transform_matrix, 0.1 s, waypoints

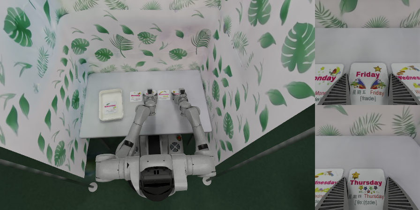R 656 -216 21, 76 1 -65, 0 -100 -1, 95. L 655 16 20, 72 0 -70, 0 -100 0, 96. Camera -145 5 1351, 47 -3 -88, -5 -100 1
right matrix: 0.653 0.002 0.758 0.656 -0.002 -1.000 0.005 -0.216 0.758 -0.005 -0.653 0.021; gripper: 0.095
left matrix: 0.695 -0.001 0.719 0.655 -0.004 -1.000 0.002 0.016 0.719 -0.004 -0.695 0.020; gripper: 0.096

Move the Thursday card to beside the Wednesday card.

right matrix: 0.652 0.003 0.758 0.655 -0.002 -1.000 0.005 -0.214 0.758 -0.005 -0.652 0.032; gripper: 0.102
left matrix: 0.693 0.003 0.721 0.655 0.002 -1.000 0.002 0.021 0.721 0.000 -0.693 0.031; gripper: 0.103
